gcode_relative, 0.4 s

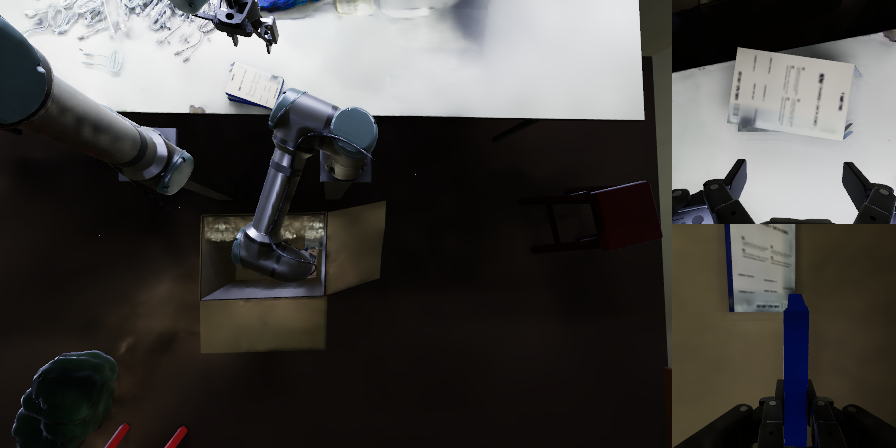R -401 -156 116, 0 -63 -78, -3 -78 63, 20. L 279 -31 851, -13 2 -99, 19 98 0, 88. Camera -246 -202 1634, 4 -7 -100, -1 -100 7

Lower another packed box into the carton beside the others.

T1 G91 G1 X-2.9 Y-4.4 Z-10.2 A-1.3 B0.5 C-0.1 S0.0
T2 G91 G1 X4.5 Y-6.7 Z-14.8 A-1.5 B-6.3 C-2.7 S87.6
